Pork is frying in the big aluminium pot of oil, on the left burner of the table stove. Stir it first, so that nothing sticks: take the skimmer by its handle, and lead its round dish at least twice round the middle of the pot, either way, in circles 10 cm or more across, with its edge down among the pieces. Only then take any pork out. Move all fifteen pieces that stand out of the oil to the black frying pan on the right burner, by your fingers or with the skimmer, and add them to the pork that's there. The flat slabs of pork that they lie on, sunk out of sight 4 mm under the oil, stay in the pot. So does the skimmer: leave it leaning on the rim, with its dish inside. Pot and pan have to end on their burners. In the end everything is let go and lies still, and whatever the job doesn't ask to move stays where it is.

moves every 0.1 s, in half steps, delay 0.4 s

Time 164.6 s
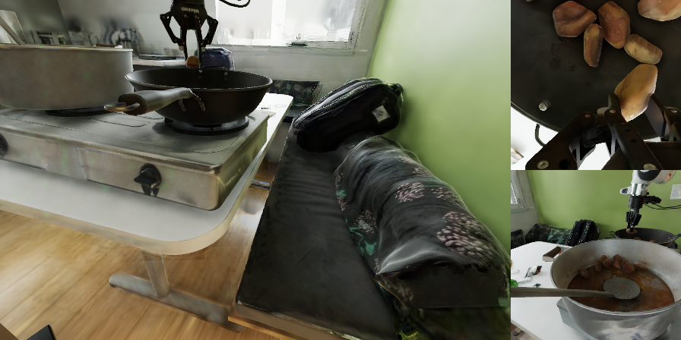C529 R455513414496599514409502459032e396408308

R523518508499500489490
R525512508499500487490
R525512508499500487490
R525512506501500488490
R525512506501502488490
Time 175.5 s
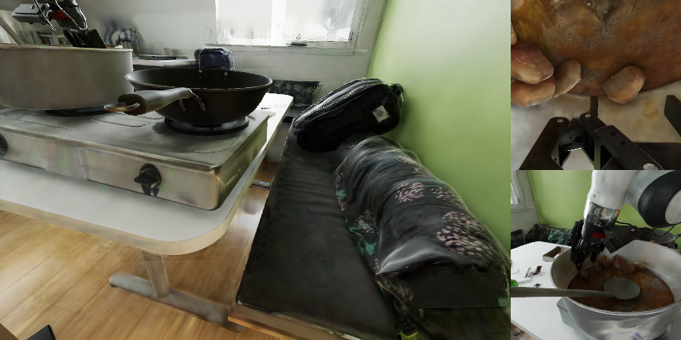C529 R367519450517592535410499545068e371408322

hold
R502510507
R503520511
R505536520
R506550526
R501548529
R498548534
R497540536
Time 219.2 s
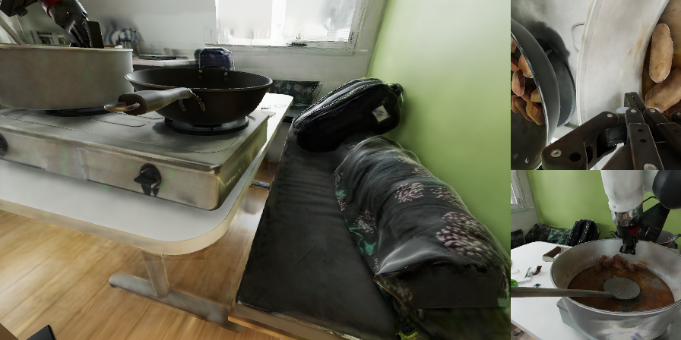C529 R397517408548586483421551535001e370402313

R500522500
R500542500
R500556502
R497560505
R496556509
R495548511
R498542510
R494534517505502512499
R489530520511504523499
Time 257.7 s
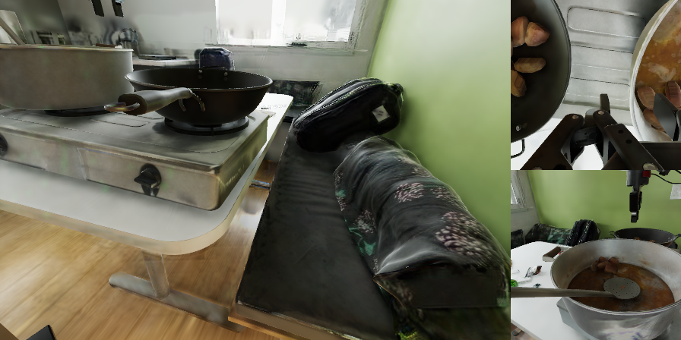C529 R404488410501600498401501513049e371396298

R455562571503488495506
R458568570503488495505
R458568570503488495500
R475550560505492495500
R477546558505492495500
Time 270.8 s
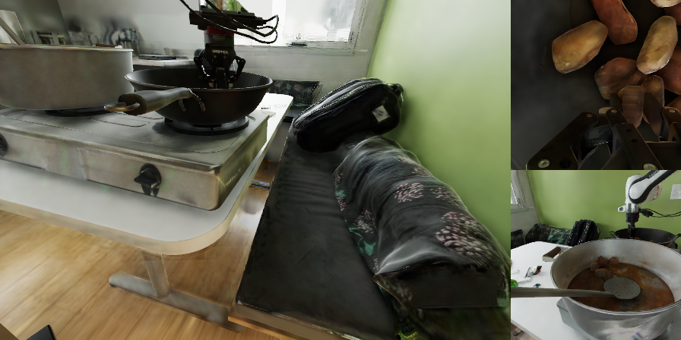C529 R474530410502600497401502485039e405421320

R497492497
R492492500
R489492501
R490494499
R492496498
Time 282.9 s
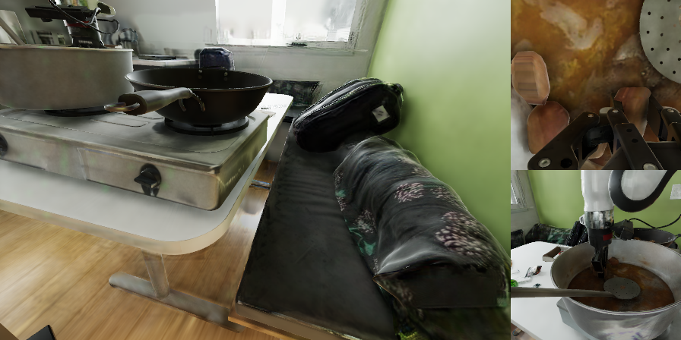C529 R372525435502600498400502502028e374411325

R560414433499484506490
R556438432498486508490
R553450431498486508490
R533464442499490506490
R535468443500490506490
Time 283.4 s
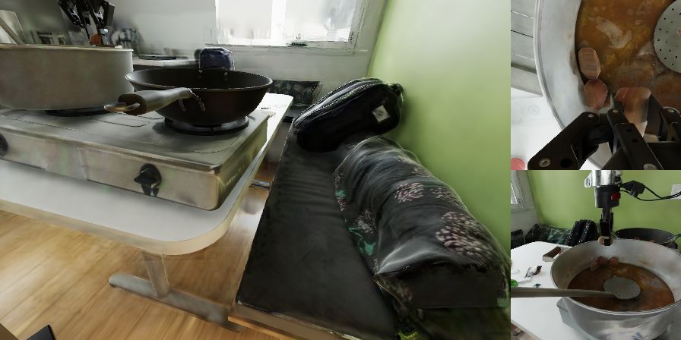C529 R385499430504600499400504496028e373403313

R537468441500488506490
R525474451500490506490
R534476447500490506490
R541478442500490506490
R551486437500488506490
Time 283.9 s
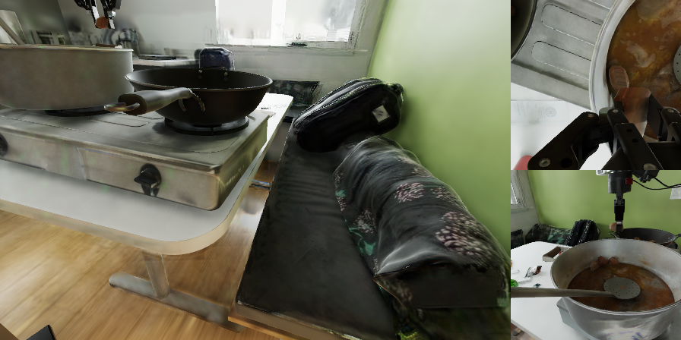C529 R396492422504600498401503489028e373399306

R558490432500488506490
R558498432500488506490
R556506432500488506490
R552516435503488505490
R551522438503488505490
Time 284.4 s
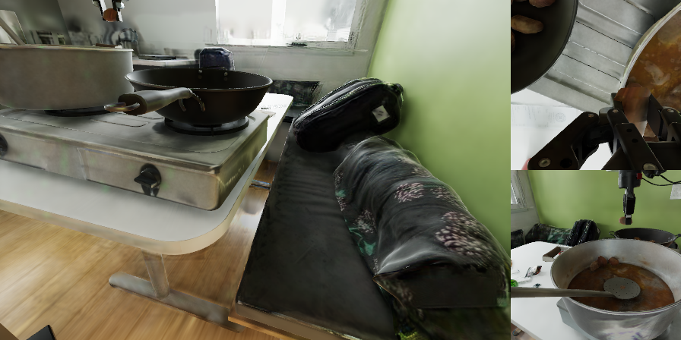C529 R408489414504600498401503484028e373397301

R549528444505488505490
R552534451507488504490
R553536454507488504490
R553538454507488504490
R553536454507488504490
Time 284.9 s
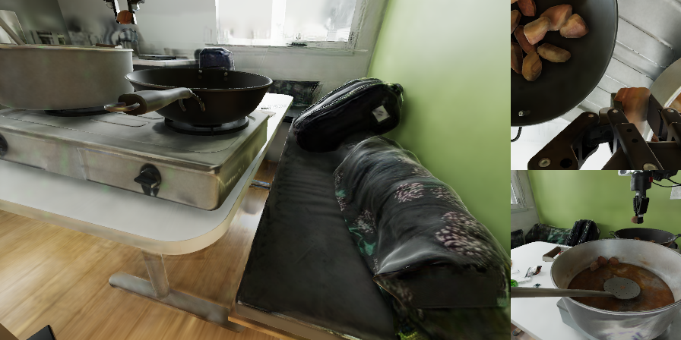C529 R422492402503600495403502477028e374396297

R552536455509488504490
R554538458509488504490
R553540460510488502490
R551548463508488502490
R547556469508488502490
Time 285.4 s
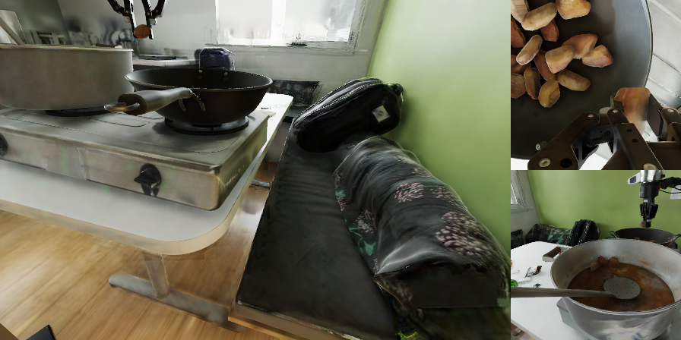C529 R435499392502600494404501471028e376396296

R541568475507488504490
R538578481507488504490
R528582488508488502490
R518576494508490502490
R508566500508490502490
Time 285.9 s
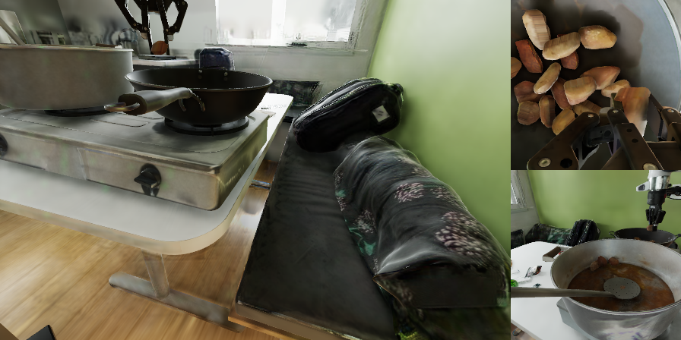C529 R447507383502600495407501464028e379397296

R503540503506494501490
R500532506506496501490
R500526506506498500490
R500526506508498500490
R499526504506498500490
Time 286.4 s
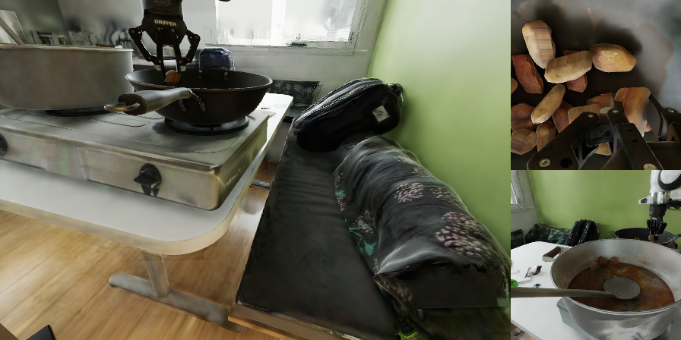C529 R451521380501600495409499459028e383399299

R499526504506498500490
R499524504506498500490
R501524504506498500490
R501520504506498500490
R501514502506498500518
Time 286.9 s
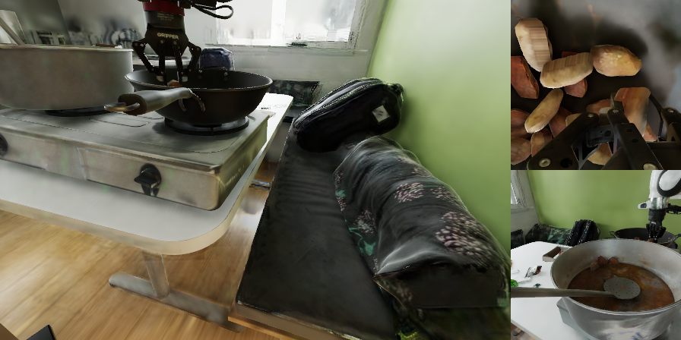C529 R451525381501600496409499459028e385400301

R501506502506498500518
R500502502506498500518
R500500502506498500510
R499500504506498500500
hold
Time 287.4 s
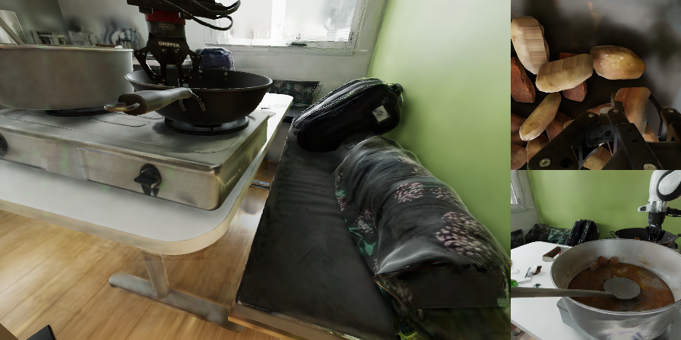C529 R451528381501600496409499459035e386401302

R494500500
R491498502
R491496502
R494494500
R496494499
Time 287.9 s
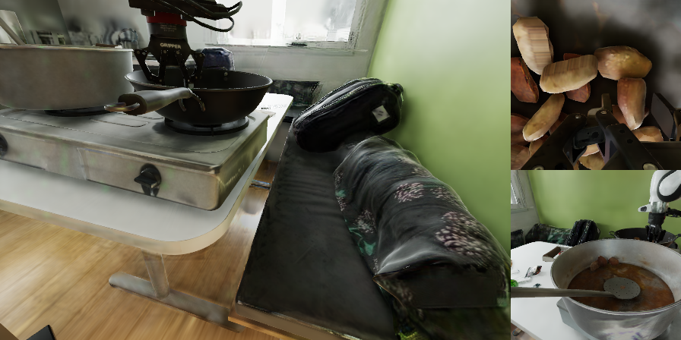C529 R452529381502600498409501458046e387401302

R498496500
hold
hold
hold
hold
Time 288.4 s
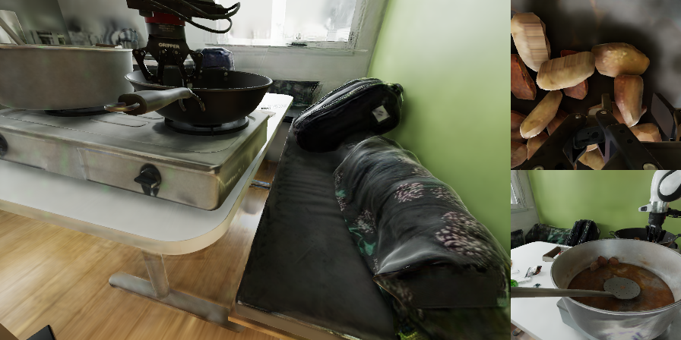C529 R451528381501600499409501458046e386400301

hold
R500458500
R500412500
R494368507499504496500
R485338511501506490500
R463342526501510486500
R444360535500512484500
R432400541498512485500
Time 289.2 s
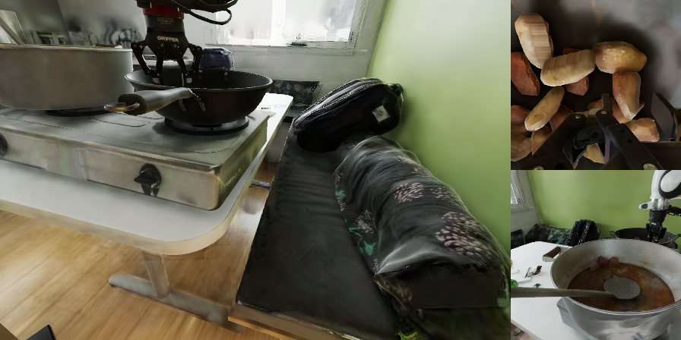C529 R451521382502600500409502458046e383399298

R431432544496510484500
R455464530493508488500
R459478531493510488500
R460480535495510488500
R452476544495510486500
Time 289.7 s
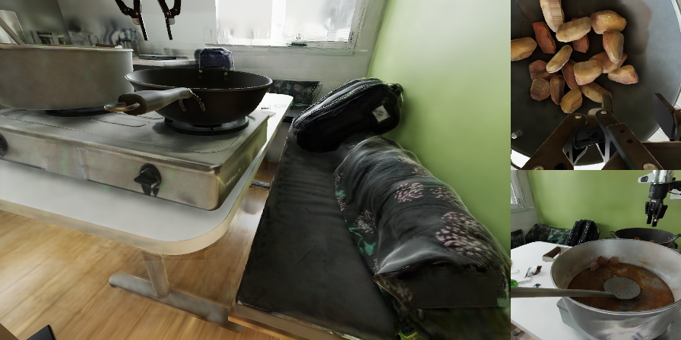C529 R441496390510599505408511462046e372394290

R444470552498510485500
R439466555498512485500
R439464555498512485500
R441466553498512485500
R443468554498512483500
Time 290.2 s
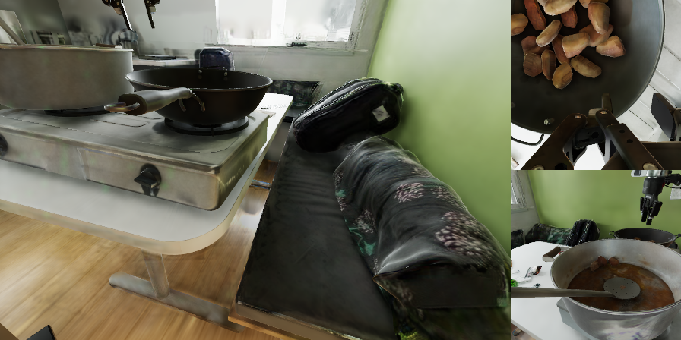C529 R430493398516599505408516465046e369394290

R445478554498512483500
R444488558498512485500
R446506559498512485500
R449520562498512485500
R454538559500512485500
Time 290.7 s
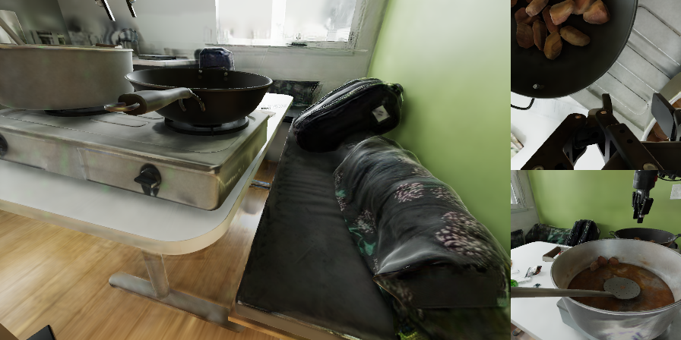C529 R415487408523597506408524469046e366394291

R459550558500512485500
R464562555501512486500
R468570554503510486500
R472576555506510485500
R474578553506510485500
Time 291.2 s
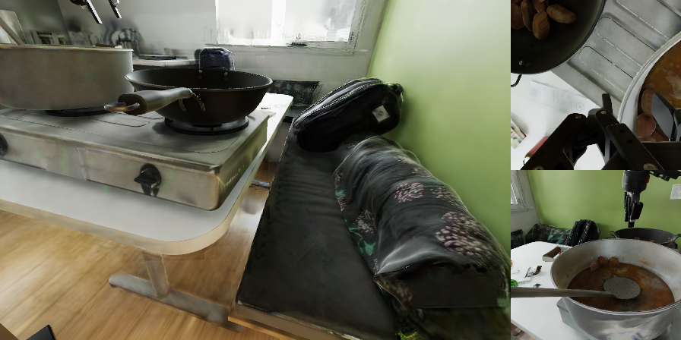C529 R401492416531595505409532473046e367396297

R485556544505508489500
R485552544505506489500
R489544543507506489500
R489542543507506489500
R493532537506506491500
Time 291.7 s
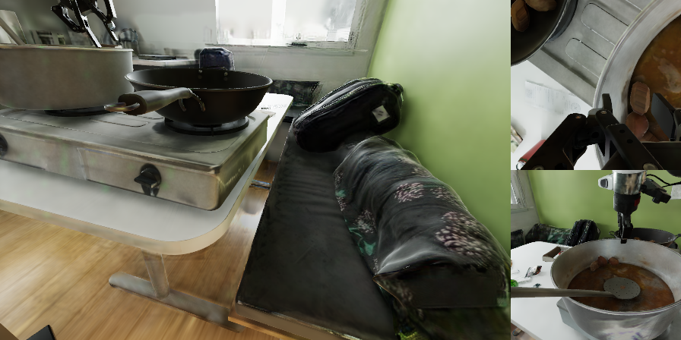C529 R394505420537593505410537477046e369398304

R501530535504504491500
R510528533504504493500
R513526532504504493500
R513526530505504495500
R513524530505504495500
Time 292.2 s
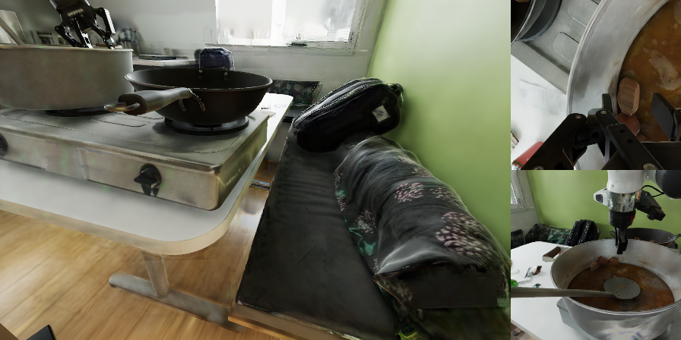C529 R391512423540592505411540479046e371401310

R515522529506504493500
R515522529504502493500
R515522529504502493500
R514516528503502495500
R514510528503502495500
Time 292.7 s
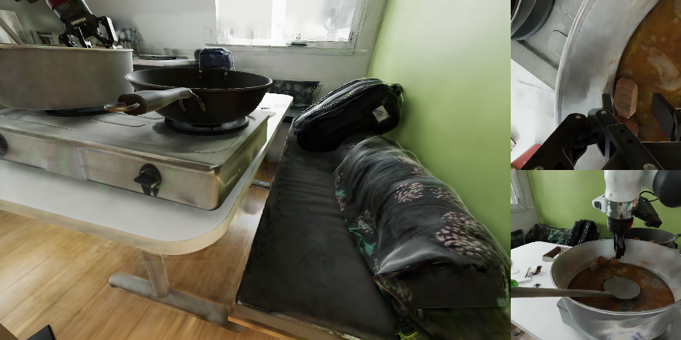C529 R391516424540592505411540479046e372402312

R512506526503502495500
R512504526506502493500
R513504524504502493500
R513504524504502493500
R510504519503502495500
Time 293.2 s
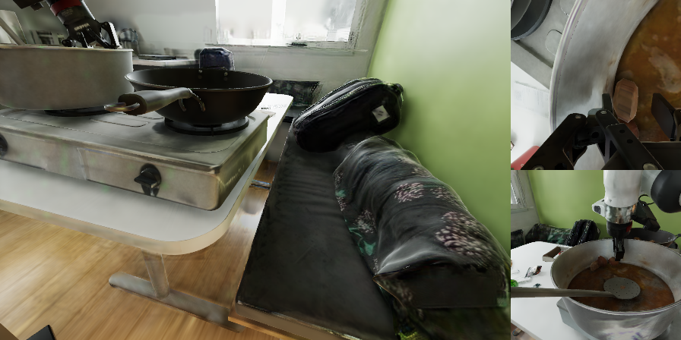C529 R392518424540592505411540479046e372403314

R505504514
R502502509
hold
hold
R501496496
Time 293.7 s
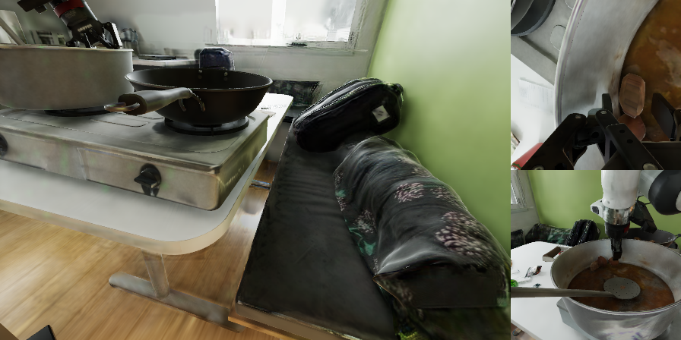C529 R393519427543590507412543481046e373404315

R501498494
R501498494
R501498494
R501498494
R501498494
R501498494
R501498494
R501498494
R501498494
R501498494
R501498494
R501498494
R501498496
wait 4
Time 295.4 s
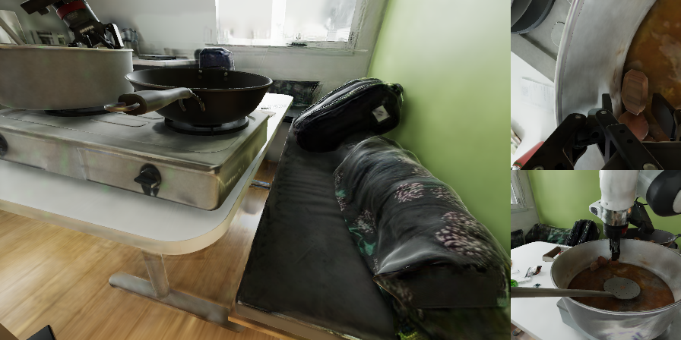C529 R393519428543590507412543481046e373404316

hold
R500508500
R498518500
R498532500
R498542501
R496544507
R493544513
R492540516
R491538518505500503500
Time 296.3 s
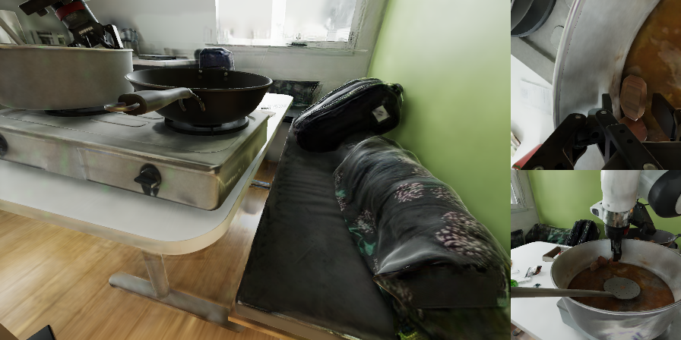C529 R394521426544590506412544480046e373404316

R491532520505500503500
R491526520505500505500
R489520520504500507500
R485518519502500517500
R483518518500500525500
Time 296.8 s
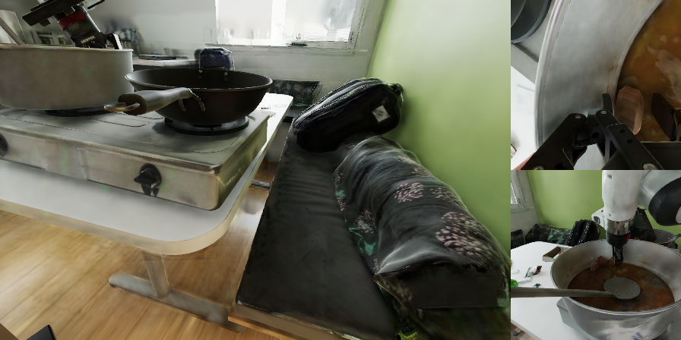C529 R394526425544590504412544481046e374406318

R481518518498500532492
R481516518497498536492
R482514522499498529491
R480516524501498521500
R477514525502498515464
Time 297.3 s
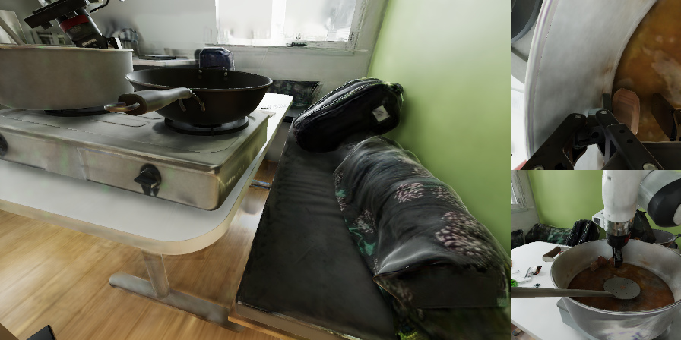C529 R393527424538592503410538481043e375406318

R475512525503496511467
R477512525503496511470
R476514523503498511479
R476514523503498511480
R478514523503498511480
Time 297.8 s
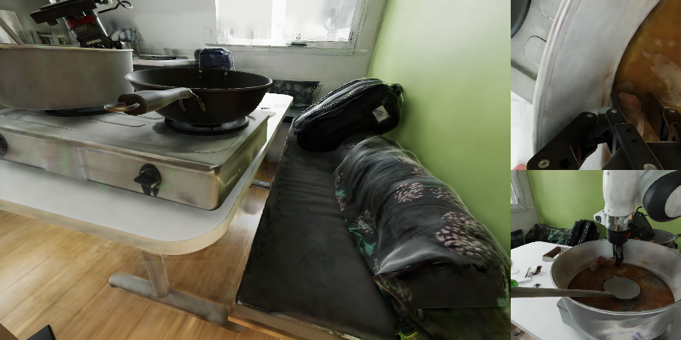C529 R394527424531595502407531481021e376406318

R478514523503498511490
R480514522501498511490
R483514518502498509490
R483514516502498507490
R486512515
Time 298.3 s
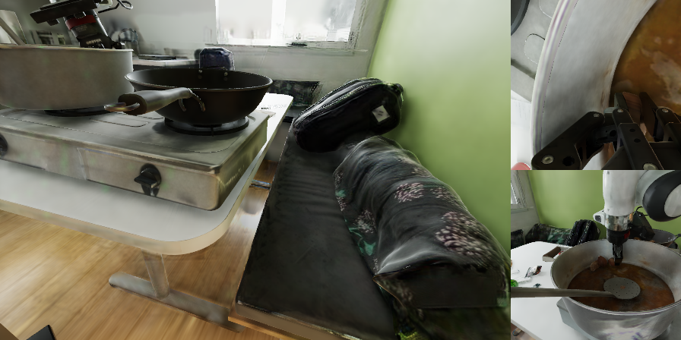C529 R393527424530595502407530481021e376406318

R486510515
R486510513
R479482511
R473456510
R477410502
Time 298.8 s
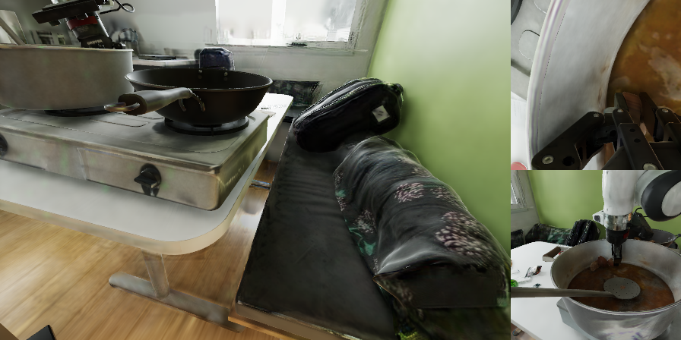C529 R393528425528596502406528481021e377406318

R488370489
R525342467497502497490
R553330452497502497490
R552374451495502497490
R561394445495502497490
R566408442494502499490
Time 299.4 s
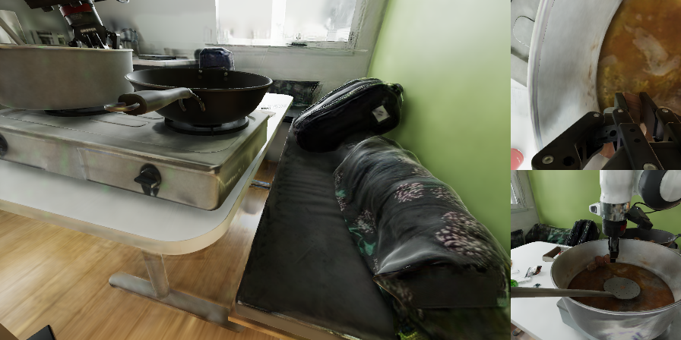C529 R388516428524597505405524480020e375404314

R573420438494502499490
R583426434494504499490
R562446441494504499490
R561464439494502499490
R560476433494502499490
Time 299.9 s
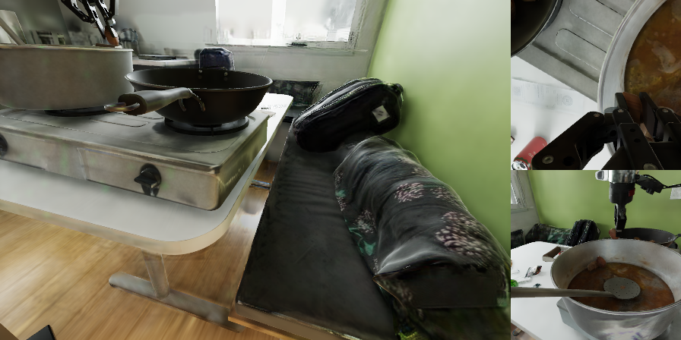C529 R399495423523597505405524480020e371398303

R569490424494502500490
R576498418494504500490
R576510418
R573518422
R568522426
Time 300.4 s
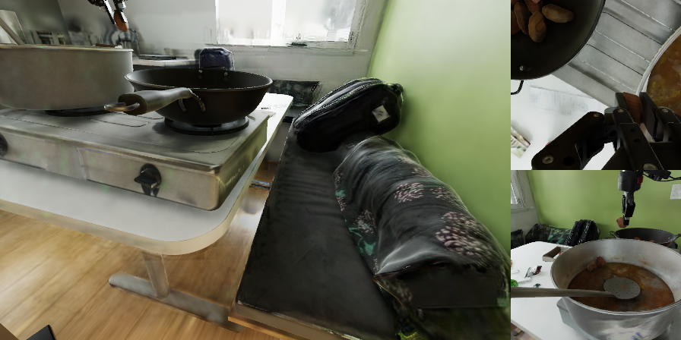C529 R411489416522597504405523480020e370396298

R566524428
R566524428502502500490
R566524428
R568522428
R565522430
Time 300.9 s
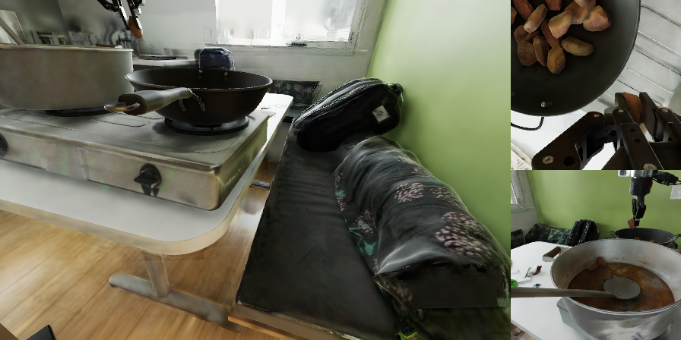C529 R425494405521598501404521481020e371395295

R563522431
R563524431500502500490
R563524431
R564524434
R566526436
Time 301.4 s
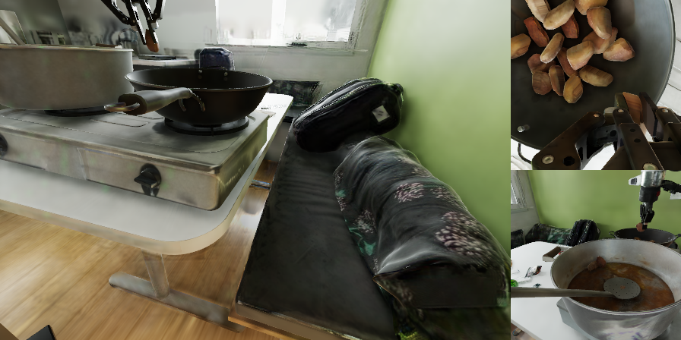C529 R438501395520598501404520482020e372395293

R565528438501500502490
R565530440
R566532442
R566534444
R566534444500502502490
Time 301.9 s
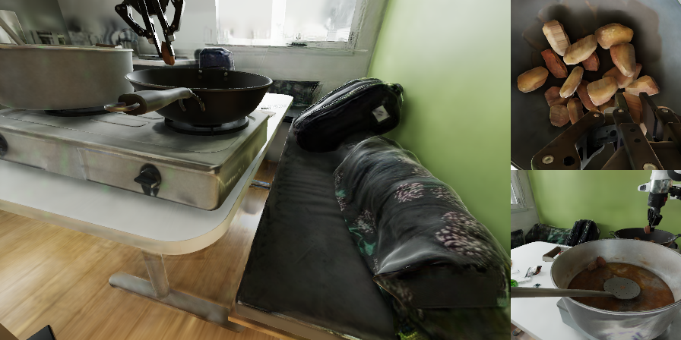C529 R450507384519598501403519482020e375395292

R563538446
R562542450
R553548460
R543550470
R533548477500500502490
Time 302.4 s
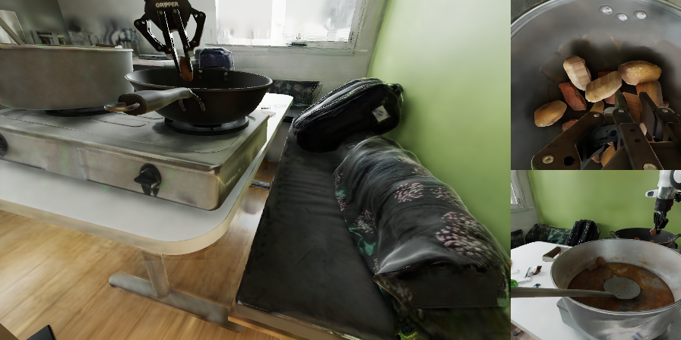C529 R463514374518598501403518483020e380396293

R520532485
R515524489
R514518493
R514518495
R514518495
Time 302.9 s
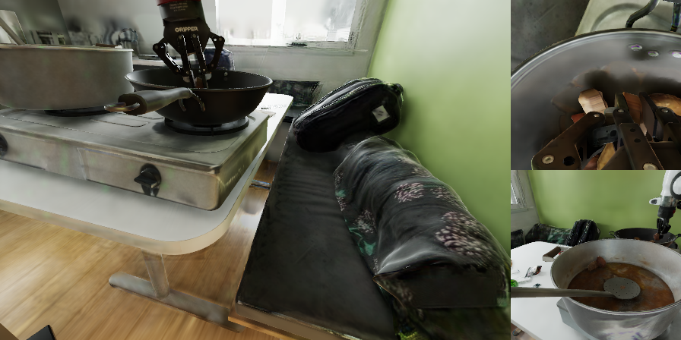C529 R470523369516599500403516483020e386398295

R514516493
R514516493
R517514492
R515512491
R515504491499500498519
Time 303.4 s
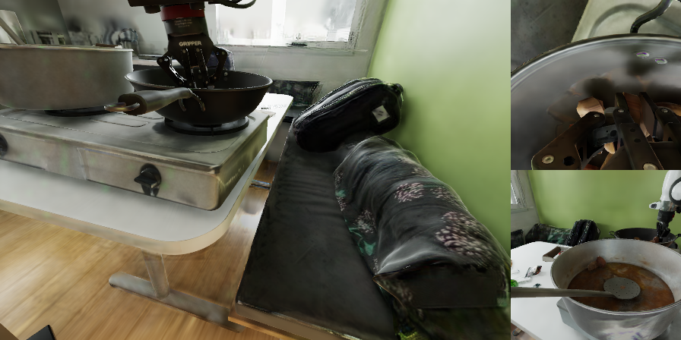C529 R471528369516599501403516483020e388400297

R514498493499500498519
R512494493499500498519
R512492493499500498510
R512492493
R512494493
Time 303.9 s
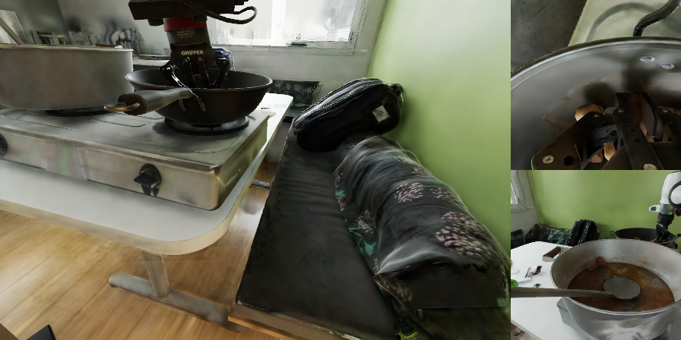C529 R471531369515599501403515483028e390401298

R510494492
R505496495
R503498497
hold
hold
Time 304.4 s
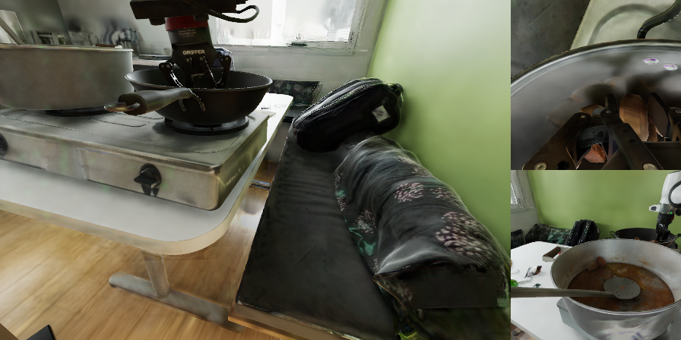C529 R473530368516599501403516484038e390401298

hold
R492470500
R485442500
R462414513502504500500
R438392526504508501500
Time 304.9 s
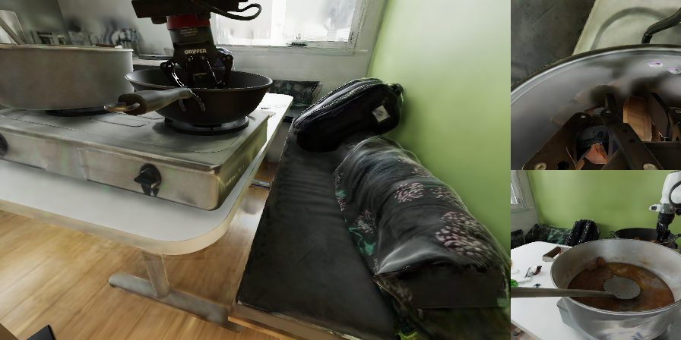C529 R473530368516599501403516483038e389400298

R418404537510516501500
R406422546516524504500
R422456530513520505500
R421472526513522507500
R421476528515526508500
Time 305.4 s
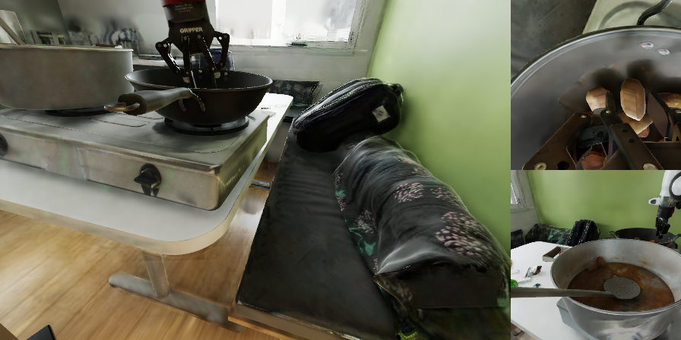C529 R470517373519598502403519484038e384398295

R435482521513522507500
R429476528515524506500
R426472533517526504500
R438478526514522503500
R430474532516522504505
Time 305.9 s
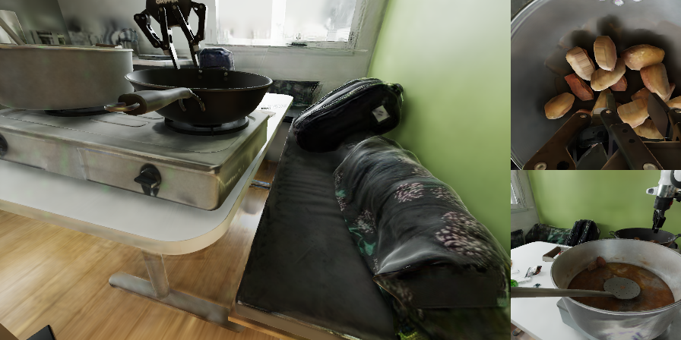C529 R458509382519598509402519498038e376395291

R427472537519524505505
R439478528517520504500
R434476531517522504500
R430472534519526507500
R442478527517522506500
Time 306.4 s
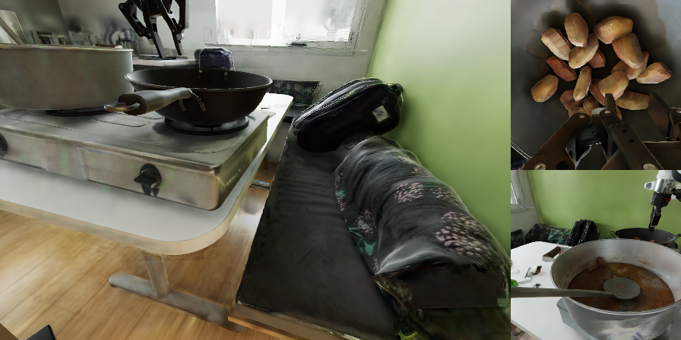C529 R449505388519597513402518509044e372394290

R436476531517522506500
R432472534519524507500
R444480527515520506500
R436476531517522506500
R432474534519524507500
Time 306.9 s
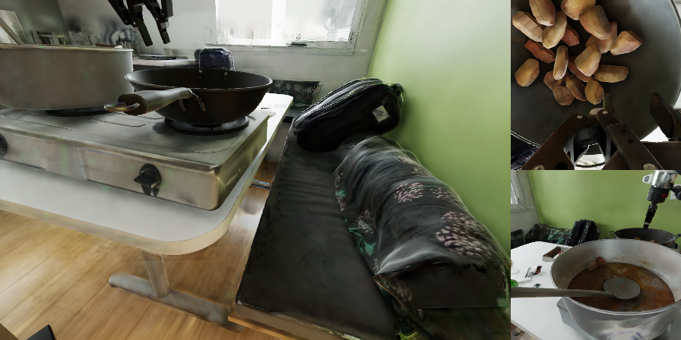C529 R439499396519596519403515521044e368394288

R444480525517520506500
R437478529516522508500
R432474532518524509500
R444482525515520508500
R439478530516522508505
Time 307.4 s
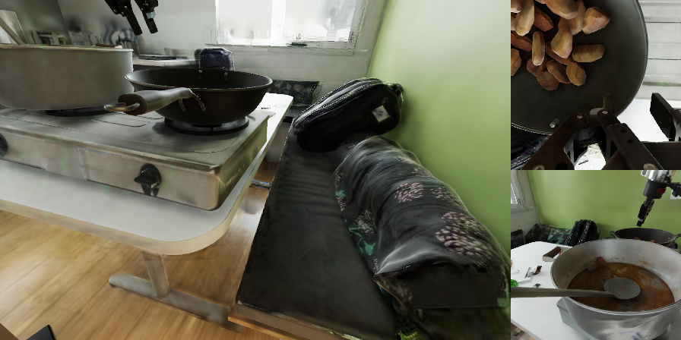C529 R429494404520595525406511532044e365393286

R435474535518524509505
R448480528516520508500
R439484530516520508500
R433486535518522511500
R422498538518524511500
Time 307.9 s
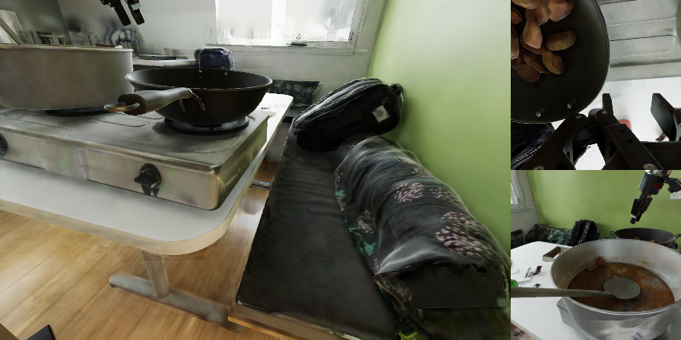C529 R420490411520593531410505543049e363393285

R414508538520526511500
R416528532520526511500
R419544525518526511500
R428562517518526511500
R435570512518524511500
